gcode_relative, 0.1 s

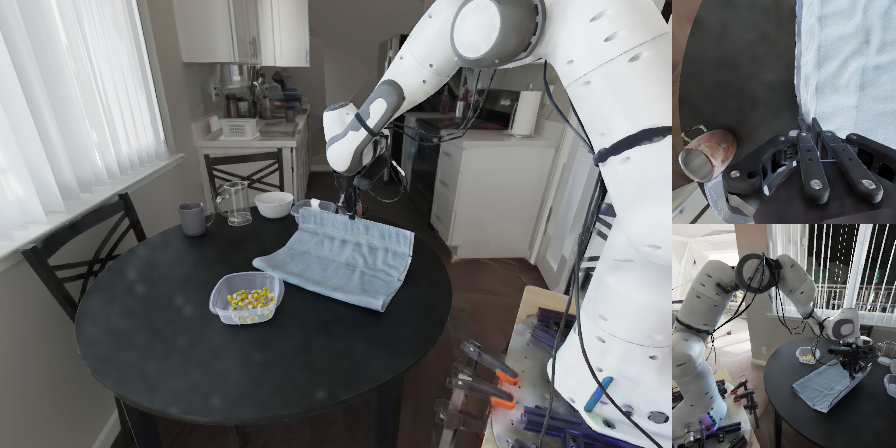R 639 -251 142, 0 -27 -96, -7 96 -27, 9. Camera 135 576 544, 52 -75 -41, -82 -57 1

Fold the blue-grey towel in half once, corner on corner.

G91 G1 X-0.8 Y13.7 Z4.2 A-2.4 B-0.2 C0.0 S0.0
